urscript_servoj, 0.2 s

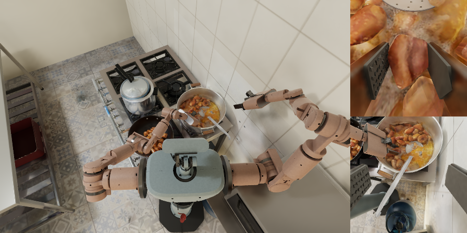R joints 74 82 61 111 47 50 -92, 417 -356 466, 42 38 -83, 55 -83 -10, 82. L joints -129 -114 -70 43 -11 -55 -158, 547 -128 73, 35 -47 -81, -75 -66 5, 39. Camera -199 32 1391, 51 0 -86, -3 -100 -2
servoj([1.2846, 1.4324, 1.0690, 1.9289, 0.8128, 0.8683, -1.6038]) # right
rq_move(0) # right
servoj([-2.2519, -1.9964, -1.2192, 0.7522, -0.1840, -0.9649, -2.7620]) # left
rq_move(135) # left

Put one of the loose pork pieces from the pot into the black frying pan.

servoj([-2.2436, -1.9918, -1.2098, 0.8186, -0.1811, -1.0206, -2.7771]) # left
rq_move(151) # left
